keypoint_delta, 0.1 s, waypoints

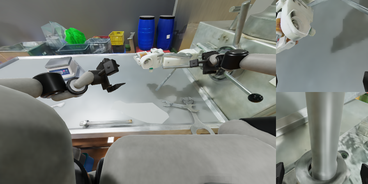R 438 296 526, 27 68 68, -5 -70 71, 82. L -88 247 355, 69 34 64, 32 64 -70, 89. Base. Camera 566, 0 72 70, 100 0 0

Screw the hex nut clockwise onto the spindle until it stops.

R495485516503514451502539483 L500501500501501497499495503 B500500500
